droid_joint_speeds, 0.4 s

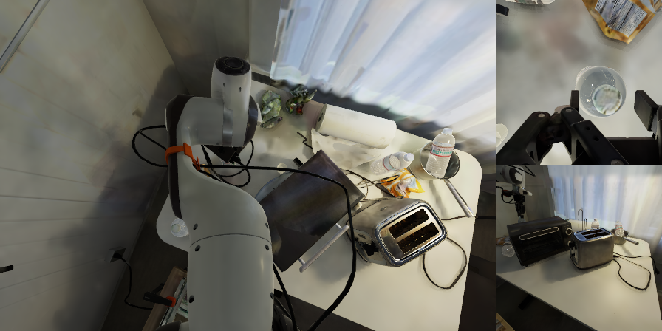R joints 11 31 16 -86 -1 105 39, 574 291 195, -24 4 -97, 21 98 -1, 58. Camera 415 122 898, 19 10 -98, 43 -90 -1

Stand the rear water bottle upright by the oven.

[0.01, 0.01, 0.00, 0.02, -0.01, -0.02, -0.01, 0.80]
